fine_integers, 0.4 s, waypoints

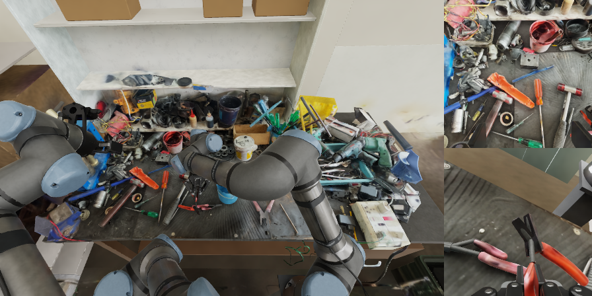R 384 118 56, -73 5 -68, -27 90 35, 14. L 370 370 421, 47 1 -88, 2 -100 0, 87. Camera -42 -29 923, 65 2 -76, 1 -100 -2
38371,11825,5611,5071,-22863,-2887,1423,37049,36970,42099,-30408,-271,-7668,8696

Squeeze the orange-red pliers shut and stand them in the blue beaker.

45772,7644,4936,4510,-22968,-3154,0,37050,36970,42101,-30408,-271,-7668,8760
